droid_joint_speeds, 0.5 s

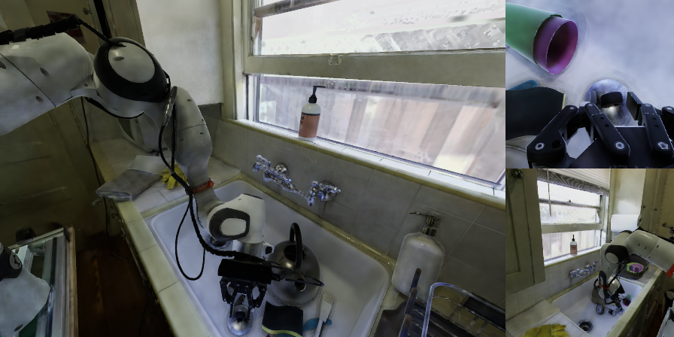R joints 15 65 -29 -113 11 151 -55, 406 -226 -133, -41 -33 -85, -66 75 2, 46. Camera 236 -464 501, 58 67 -46, 76 -65 2

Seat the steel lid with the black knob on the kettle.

[0.01, 0.01, -0.01, 0.01, 0.00, -0.02, 0.01, 1.00]
